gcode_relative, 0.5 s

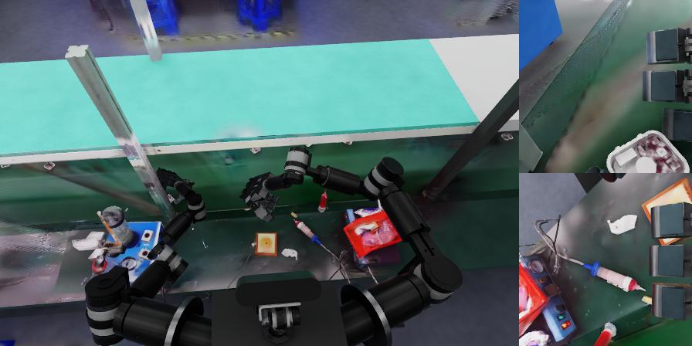R 374 -34 267, -45 -64 -62, -80 -1 60, 40, tips -112 -65 131, -108 -111 133, -84 -130 132, -60 -147 125. L 619 449 18, -64 43 -64, 47 87 11, 43, tips -109 59 136, -117 123 129, -83 129 132, -60 149 125. Camera -154 39 1380, 55 -3 -84, -8 -100 -1

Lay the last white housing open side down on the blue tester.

T1 G91 G1 X0.0 Y0.0 Z0.0 A0.0 B0.0 C0.0 S40.0
T2 G91 G1 X-8.6 Y-11.4 Z36.9 A0.2 B0.0 C-0.1 S41.4
